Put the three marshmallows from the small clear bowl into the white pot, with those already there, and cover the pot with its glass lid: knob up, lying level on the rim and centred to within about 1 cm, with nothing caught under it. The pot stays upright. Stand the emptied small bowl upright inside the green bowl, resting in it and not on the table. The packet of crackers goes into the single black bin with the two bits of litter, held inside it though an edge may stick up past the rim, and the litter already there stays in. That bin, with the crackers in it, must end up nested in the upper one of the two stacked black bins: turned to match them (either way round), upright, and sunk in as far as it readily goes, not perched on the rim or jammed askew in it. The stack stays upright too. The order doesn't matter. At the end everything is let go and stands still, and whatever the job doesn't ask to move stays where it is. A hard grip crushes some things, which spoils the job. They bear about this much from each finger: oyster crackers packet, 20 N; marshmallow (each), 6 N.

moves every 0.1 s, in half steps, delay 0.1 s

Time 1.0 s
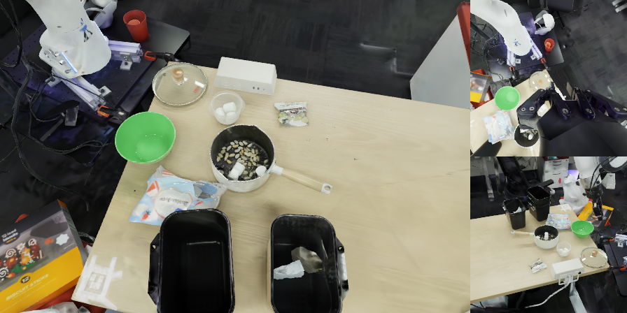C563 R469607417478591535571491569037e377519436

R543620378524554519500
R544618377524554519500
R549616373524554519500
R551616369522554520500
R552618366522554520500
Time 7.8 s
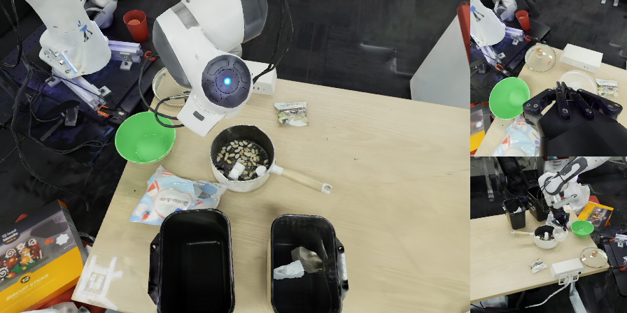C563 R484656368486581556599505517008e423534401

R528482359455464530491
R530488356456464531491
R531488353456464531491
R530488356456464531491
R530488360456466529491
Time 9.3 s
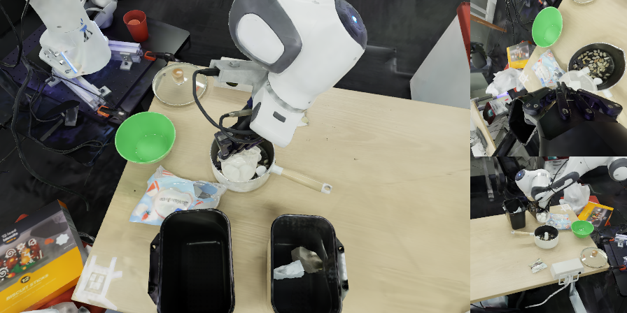C563 R492646321451586490576549543008e439547400

R502506487
R502504492
R500502496
hold
hold
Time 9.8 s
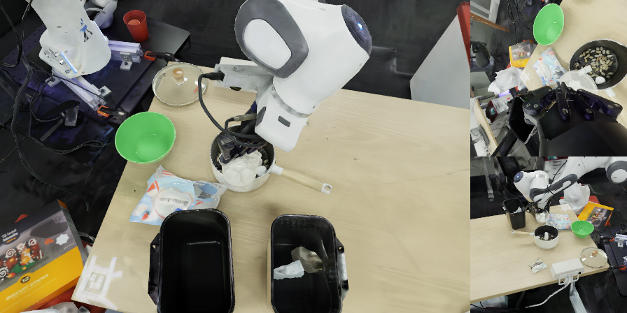C563 R493647319449585489575551543008e441549399

R497496499
hold
hold
hold
R500500504
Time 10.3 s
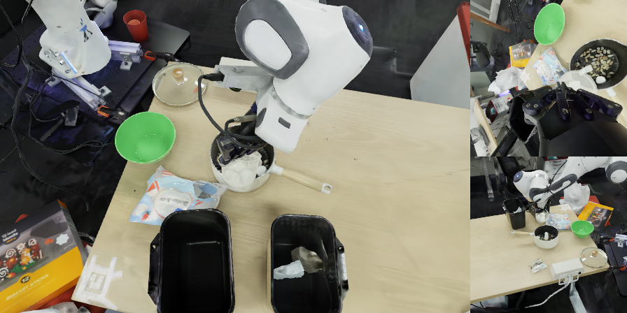C563 R492647319448585489575551543008e441549399

R500500504
R500500504
R500500504
R500500504
R500500504
R500500504
R500500504
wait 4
R498502505494502501491
R499504510489502501491
R502510520474502503491
R504514528461500503491
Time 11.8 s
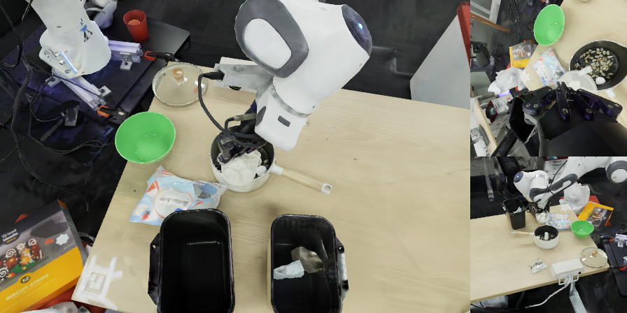C563 R492647320448585488575552542008e441548400

R507522542446500505491
R506524549436500508491
R504528553431500508491
R504530548430500506491
R503532542431500504491
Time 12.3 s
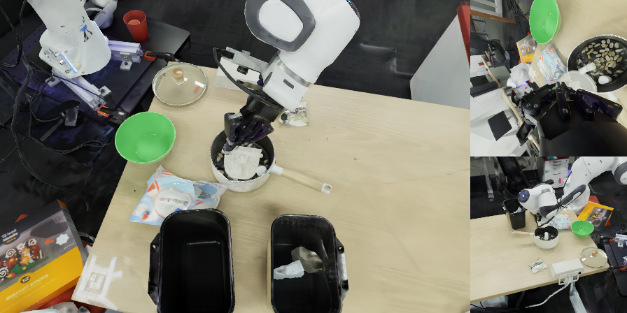C563 R494651327444575466572565526008e442546409

R504534537433500503491
R506534528433498503491
R512536525434498504491
R513530520437498505491
R515520519438500507491
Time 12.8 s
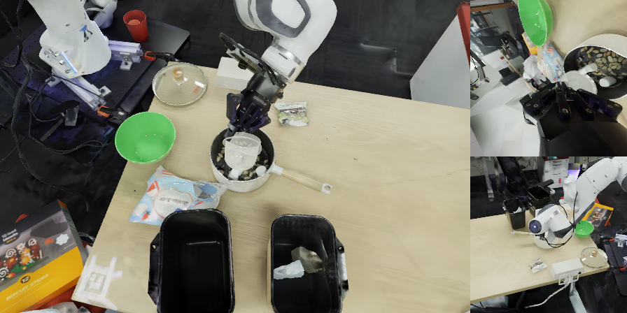C563 R494657338442553438569572497008e448549422

R517508514442500507491
R519496510444500506491
R524488507446500505491
R527486508447498504491
R530484509450498505491
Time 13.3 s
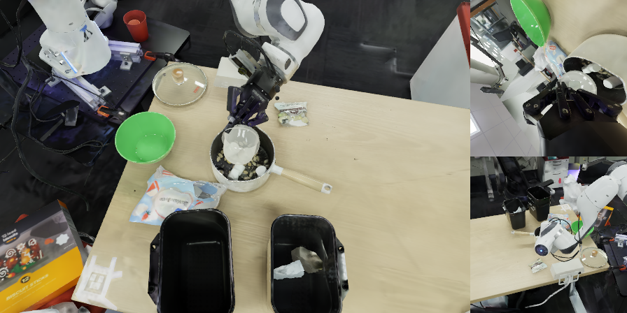C563 R494659344440530426566571475008e455558432

R532484512450498505491
R531484510453498505491
R531486510456498504491
R530490504462496502491
R528490501470496503491
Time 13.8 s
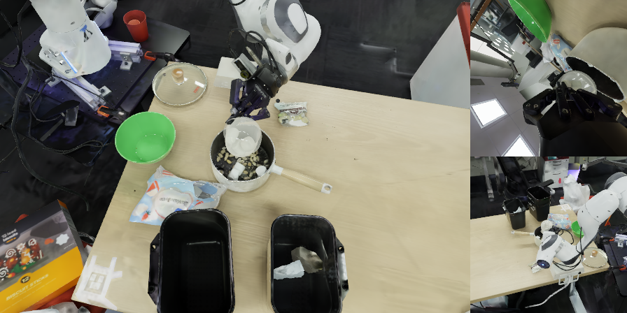C563 R496658349439510422563566459008e459567438

R525492495478496501491
R521492493484498500491
R520492491488498500491
R518492492488498500491
R518492492490498499491
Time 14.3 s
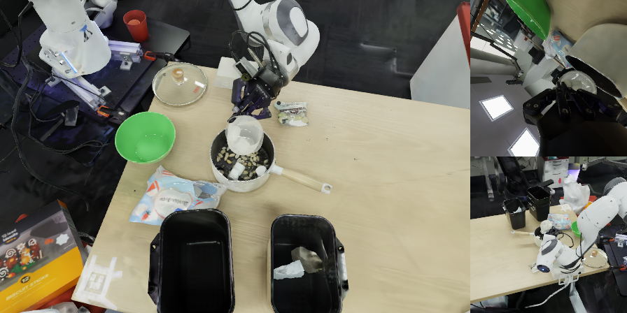C563 R496657349439504421563563455008e461571440

R516496496491498500491
R512500498494498501491
R506502499
hold
hold
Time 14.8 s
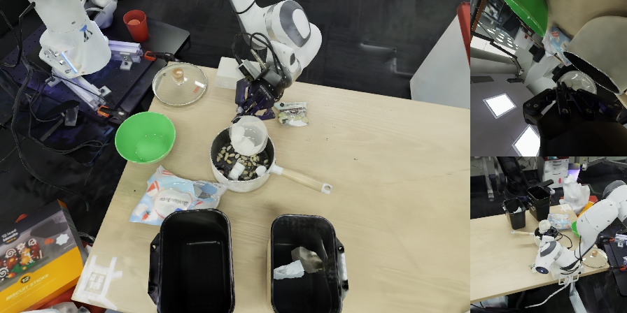C563 R499657348440501420563561453008e462574441

hold
R497496499
hold
hold
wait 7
R496502502
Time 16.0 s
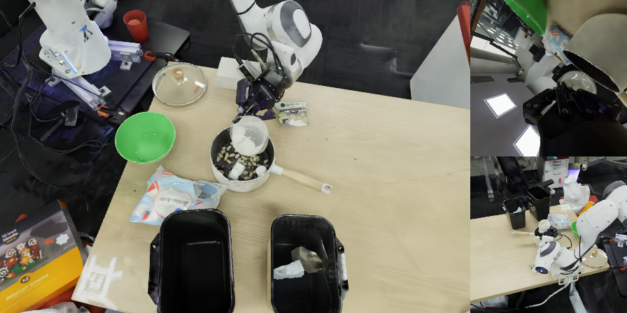C563 R499656348440500420564561452008e462575441

R496502502
R496504502
hold
hold
hold
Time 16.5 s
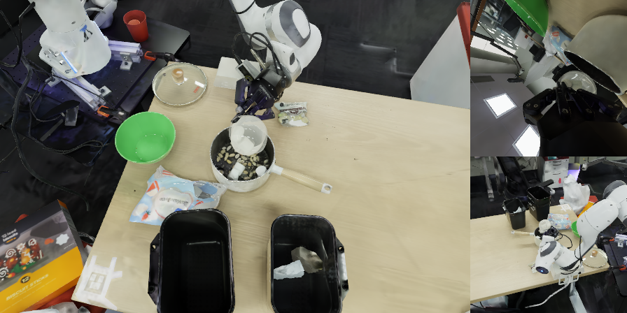C563 R499656348440500420563561453008e462574441

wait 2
R503498496496500497491
R503498496493498495491
R504494495483498486491
R504490495473498480491
R504486495466498475491
R505484493460498474491
R508482493456498474491
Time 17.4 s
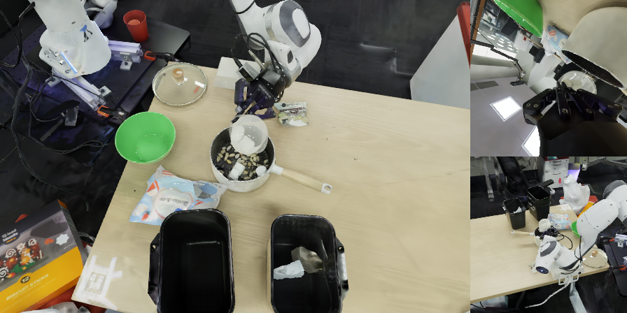C563 R499656348440500420568553449008e462574441

R511484494455496477491
R514488497462496480491
R515490499467496486491
R516492500475498491491
R516494500481498494491
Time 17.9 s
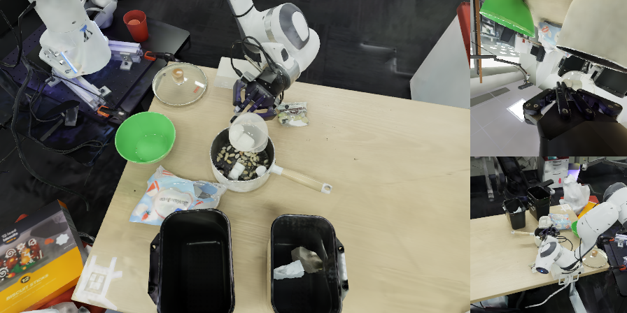C563 R498654347440494421574533441008e462576442

R516496500485498497491
R514496501487498498491
R513496499488498500491
R512498500491500500491
R508502502494500501491
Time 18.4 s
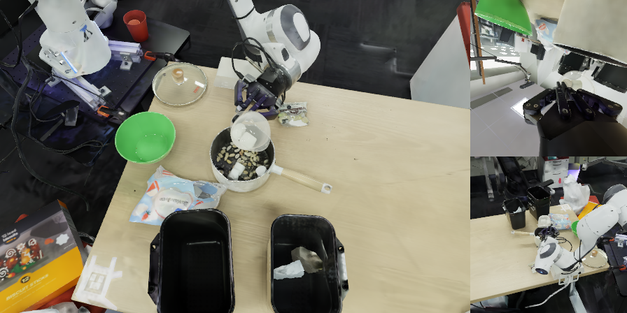C563 R499653347440491420575527440008e463579443

R504504503
R498504501
R496502500
R496500500
R496498500
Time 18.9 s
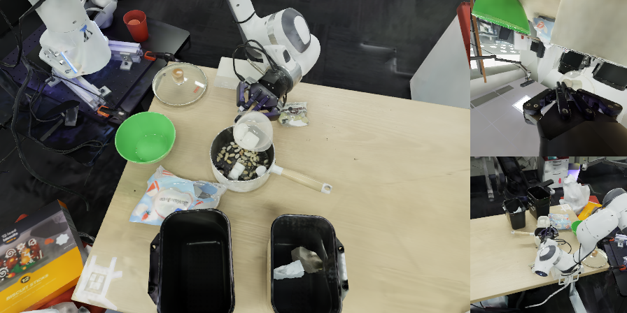C563 R500653347441488421575526440008e463582444

hold
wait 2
R496500502509500504491
R494502501517500511491
R492506502535500526491
R488510502551498538491
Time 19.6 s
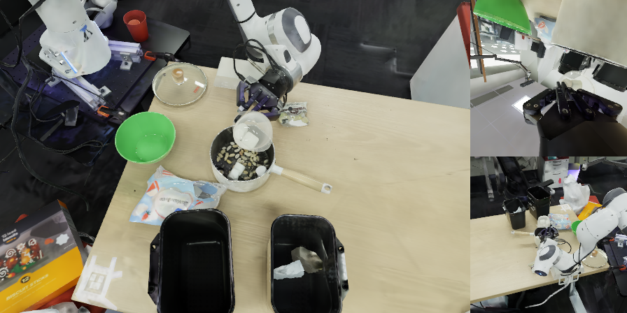C563 R500653347440488421575527439008e463582444

R491512496562498550491
R493508488569496558491
R503498476569496567491
R507494467567496573491
R513490461567496575491
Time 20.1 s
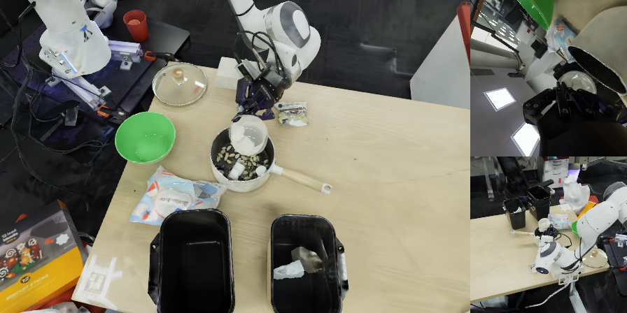C563 R499653347441496420556570455008e462575441

R518492458565496576491
R525492459563494577491
R531492458563494577491
R533492461561494578491
R534492463560494576491
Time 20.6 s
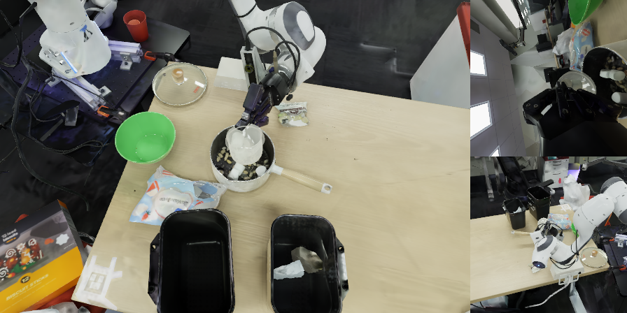C563 R501651340441499419514598488008e462572435

R532492467559496577491
R531490469559496577491
R528492473556496577491
R526492477554496573491
R522496481542496559491
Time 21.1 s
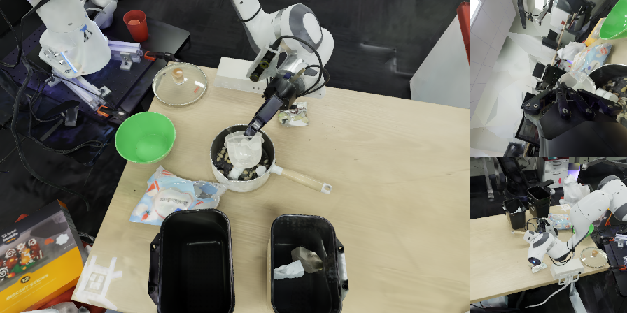C563 R505649334441501419468592524008e462573429

R517498486532496546492
R515500490518496529492
R513500495510496518492
R513500495503496510492
R511500496501496506492
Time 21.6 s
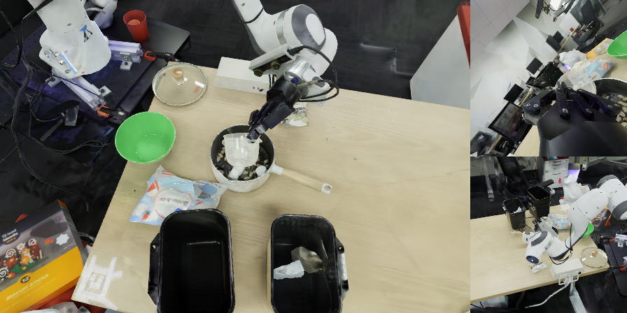C563 R506648333441501419450577538008e462573427

R511502496500496504492
R511502496500496504492
R511502494
R507502496
R505502497
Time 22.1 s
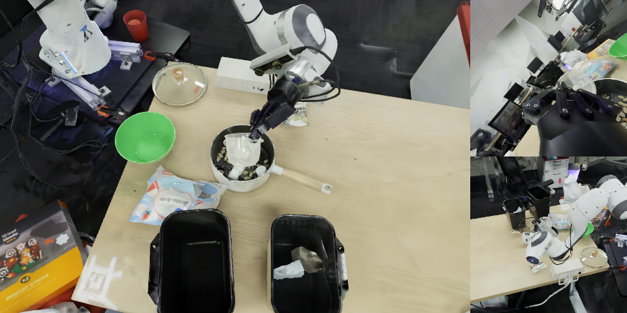C563 R507648332442501418447576538008e462573426

hold
hold
hold
hold
hold
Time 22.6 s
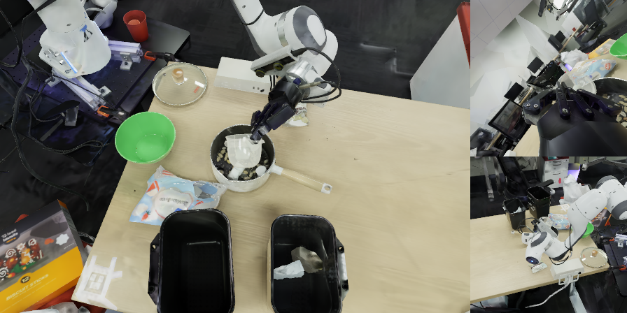C563 R508649332443500418447576538008e462574426

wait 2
R496500502496500493492
R496500505491500487492
R493502508479500470492
R489504513469500456492
R487508518459500443492
R483512523455500436492
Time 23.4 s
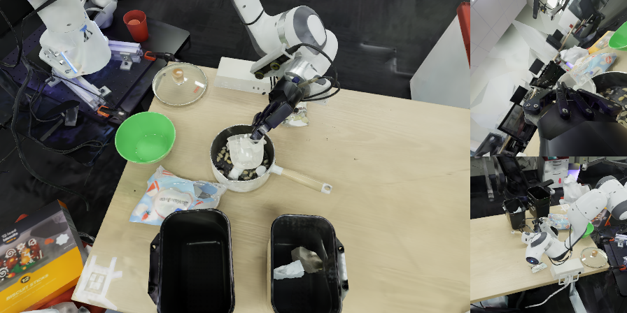C563 R508649332443500418455583532008e462574426

R480516527454500434492
R476518527454500434492
R476518527455500436492
R475518525458500436492
R474518523461500442492
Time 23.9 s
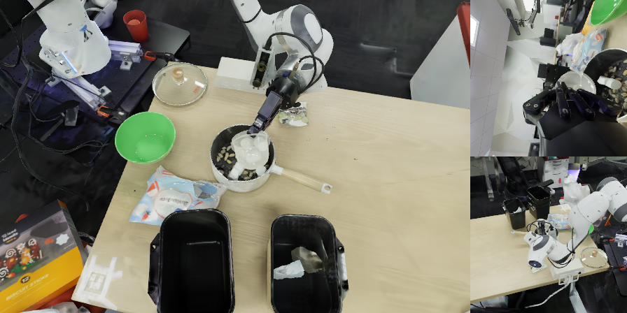C563 R507651337443499418493600503008e462574429

R473516522464500442492
R473514522467500448492
R471512523469500448492
R471512523470500450492
R472514524470502450492
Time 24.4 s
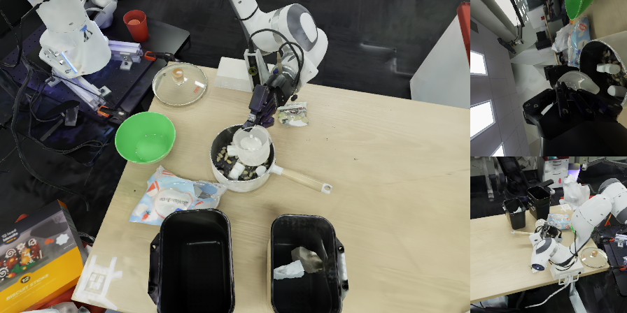C563 R504652341443498418524595481008e462574433

R472514524471502452492
R472514524471502452492
R473514522472504454492
R473514522474504453492
R477514520476504456492
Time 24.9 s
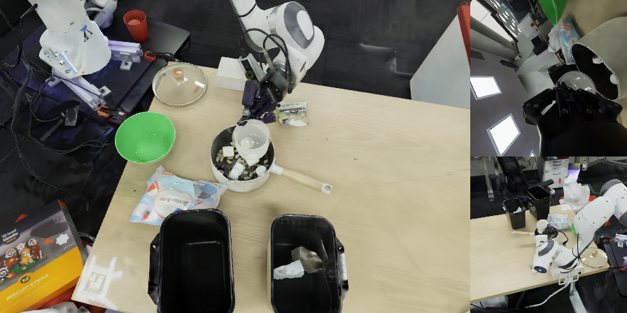C563 R502654345442498419548580464008e462574436

R477514517477504458492
R480512513482504467492
R481512511486502474492
R482510505492502482492
R483510502495502487492
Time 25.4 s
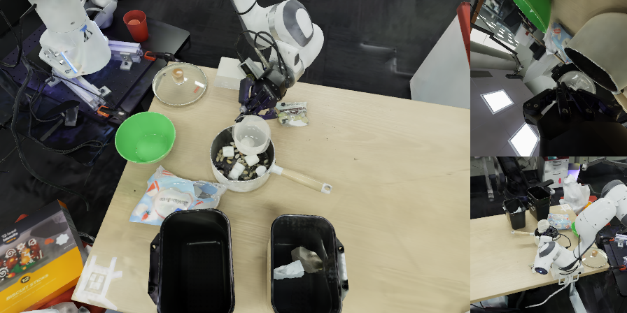C563 R501655348441499420560566455008e462574438

R485508501497502490492
R485508501498502492492
R487508501501502493492
R487508501501500493492
R489506501
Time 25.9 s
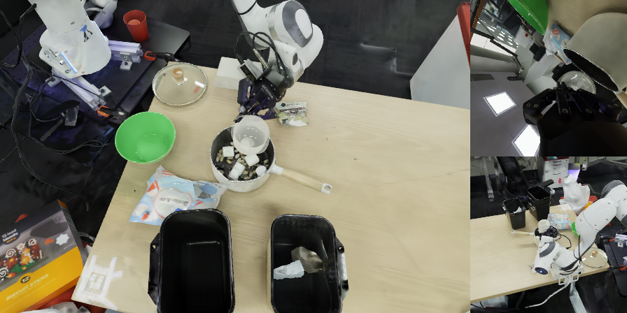C563 R500656348440500420563562453008e462575439

R491502500
R492500502
R496498502
hold
R498496501
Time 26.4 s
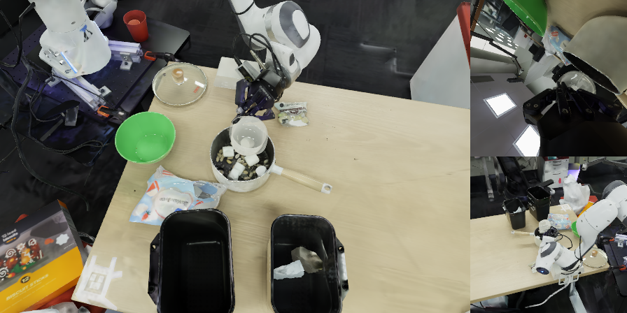C563 R499657348441500420564561453008e462574440

R498496501
hold
hold
hold
hold
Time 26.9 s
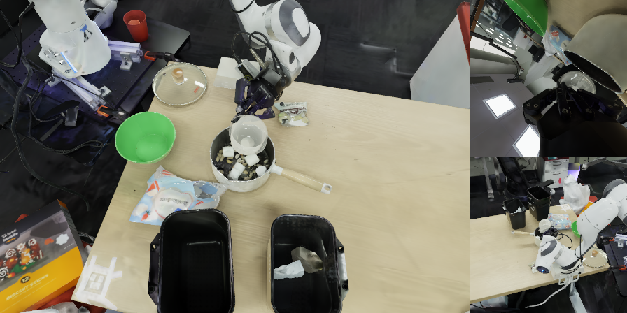C563 R499656348440501420564561453008e461573440

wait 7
R501492497505500502492
R501482497513500502492
R498468496527498503492
R494454497542496502492
R477442499561494503492
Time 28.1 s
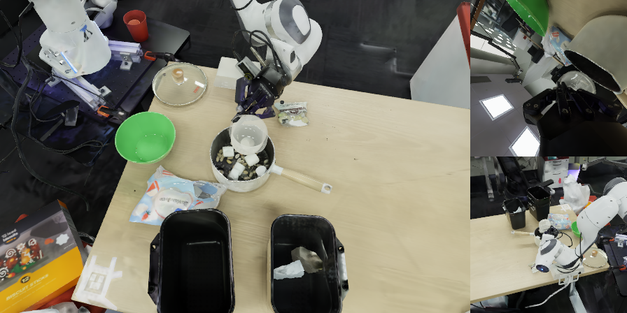C563 R499655348441505420564564457008e460569439

R462436501577494503492
R437446502589492504492
R418458504598492503492
R398478506602490503492
R390492508602488503492
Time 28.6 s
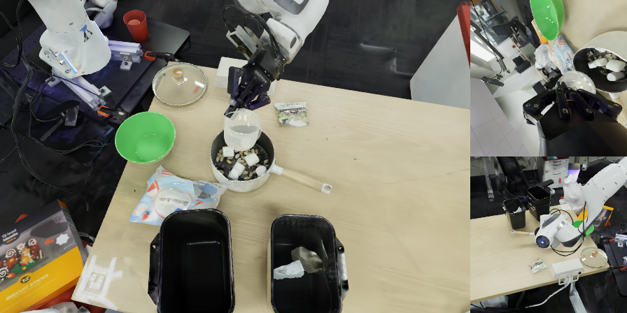C563 R493646346442539429563577491008e446546430

R385502511602488503492
R386508513599486502492
R386512513599486502492
R388516512598486501492
R382524510598486501492
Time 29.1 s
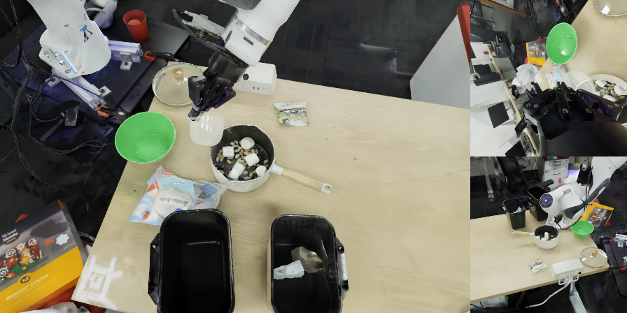C563 R473646345443573463561568541008e425530419

R380528506598486501492
R375536505597486502492
R369540503595488503492
R377544501589488504492
R390550499580490504492
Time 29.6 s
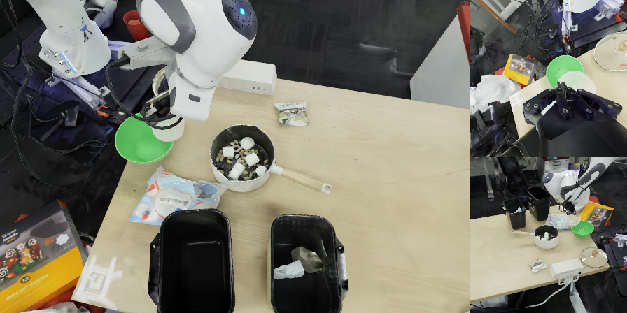C563 R449650346444583508557531576008e417527410

R414550497566490505492
R437548494553492505492
R464538492537494505492
R484530491525496504492
R498518492515498506492
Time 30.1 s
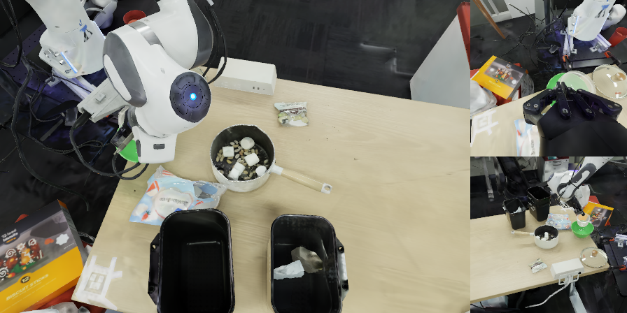C563 R433658346444575534554503584008e420531402

R503508494509498504492
R505502493507498505492
R504500495506500503492
R504500495506500503492
R504500495505500504492
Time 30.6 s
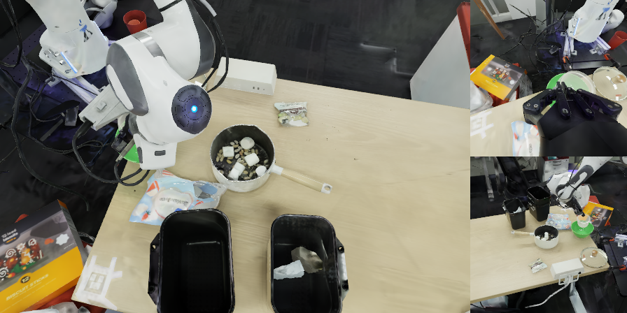C563 R433660346443574536553500585008e422533400

R502502495
R501504493
R500502496
hold
hold
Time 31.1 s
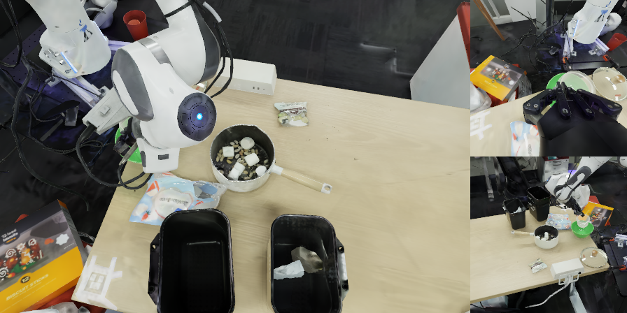C563 R433660345441572537553499585008e424535399

hold
hold
hold
hold
hold
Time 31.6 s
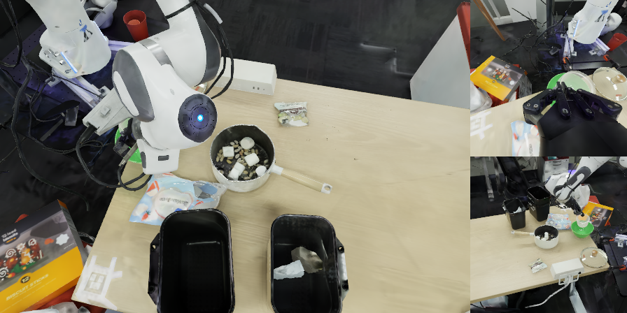C563 R433660345441572537553500585008e425535399

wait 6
R497500504
R497500504
R497502504
hold
hold
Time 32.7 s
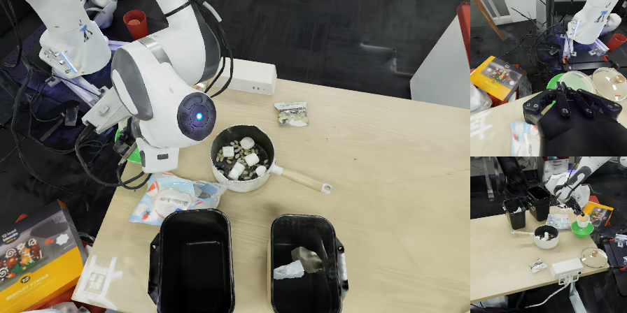C563 R433660345441572537553499585008e424535399

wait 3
R504512498
R505522497
R510546497
R511568496
R511586496
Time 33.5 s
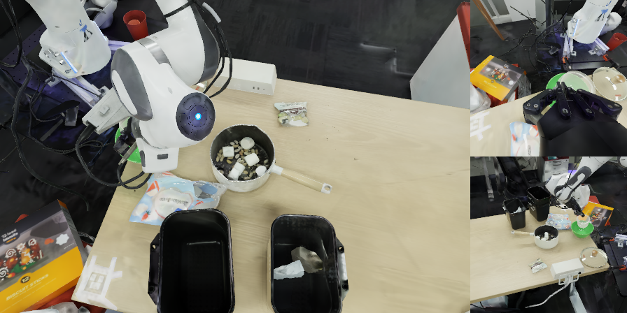C563 R433660346442572537553499585008e424535399

R508596493
R505592493
R504584491
R505564488
R507546487
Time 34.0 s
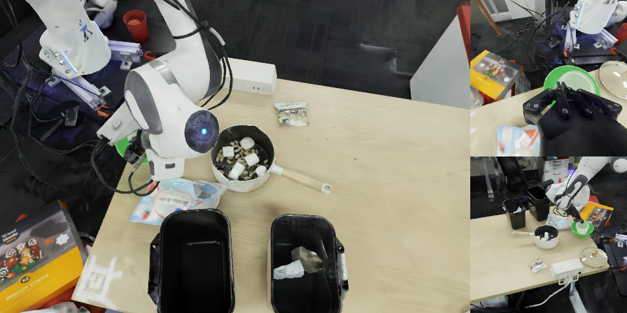C563 R434674347441572537552499585008e430541396

R508530486
R510520485
R511516487500502500518
R509516488500502500518
R509516488500502500518
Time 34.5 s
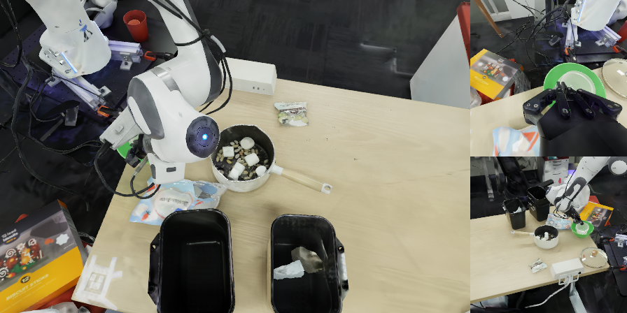C563 R434677346441572537553500585012e432543395

R508516489500500500509
R506514490
R505512493
R502508495
R501504497
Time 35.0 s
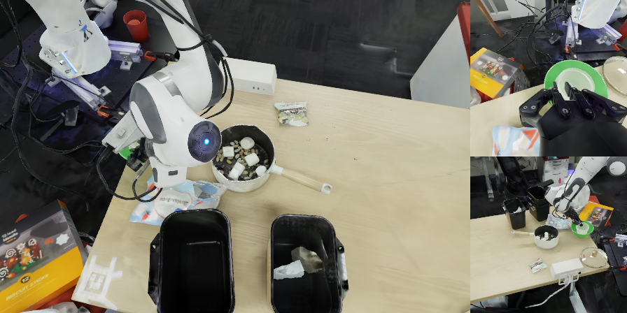C563 R435679345441572537553499585026e432544393

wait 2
R501496502
R499496503
R499496503
R499496503
R499496503
R499496503
R499496503
R499496503
R499496503
R499496503
R499498503
R497498504
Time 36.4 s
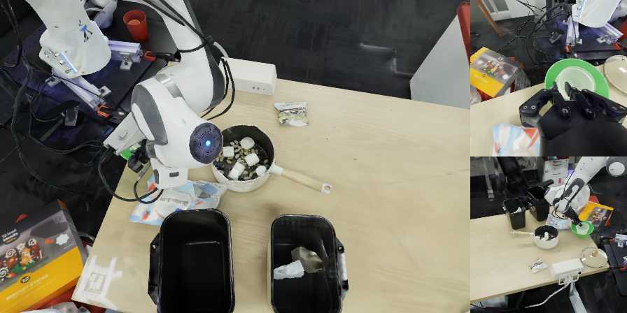C563 R435679345441572537553499585026e433545393

R497500504
R497500504
hold
hold
hold
